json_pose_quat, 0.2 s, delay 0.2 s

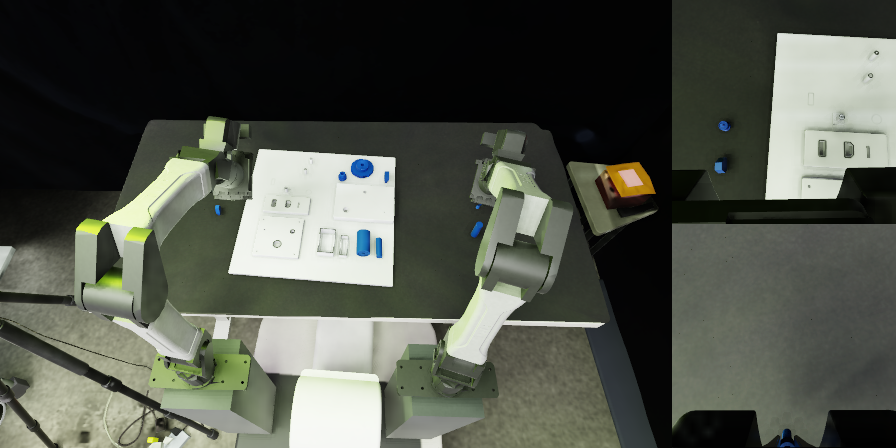R 402 -366 52, 53 -15 -84, -26 -97 1, 9. L 363 201 113, 55 1 -84, 1 -100 0, 31. Camera -172 -42 878, 52 3 -85, 3 -100 -1
{"right": {"position": [0.402, -0.366, 0.052], "rotation": [0.041, 0.950, -0.125, 0.283], "gripper": 0.009}, "left": {"position": [0.363, 0.201, 0.113], "rotation": [0.003, -0.959, -0.004, -0.285], "gripper": 0.031}}

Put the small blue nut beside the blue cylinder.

{"right": {"position": [0.402, -0.375, 0.040], "rotation": [0.046, 0.945, -0.139, 0.293], "gripper": 0.000}, "left": {"rotation": [0.003, -0.959, -0.003, -0.284], "gripper": 0.030}}
